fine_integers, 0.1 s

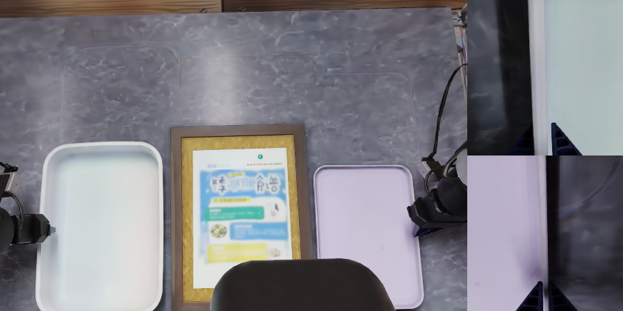R 220 -364 19, -25 22 -94, -1 -97 -23, 7. L 254 408 49, 16 -28 -95, -1 -96 28, 15. Camera 132 30 1123, 24 -1 -97, -4 -100 0
22040,-36391,1887,-28912,-277,3703,674,25378,40817,4941,28472,222,2240,1459

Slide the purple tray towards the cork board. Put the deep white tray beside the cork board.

22271,-36313,1979,-28910,-277,3684,2226,25213,40765,4866,28481,235,2158,4026
